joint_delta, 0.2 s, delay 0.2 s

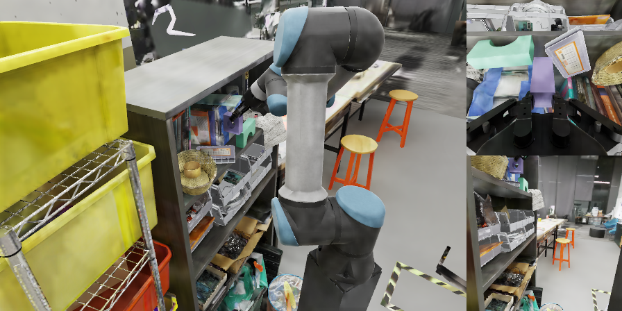R joints -205 -72 113 -155 -57 130, 659 -16 164, 54 35 -77, -53 84 0, 27. Camera -353 534 721, 74 -39 -54, -47 -88 0

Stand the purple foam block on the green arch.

R476526460528509474473
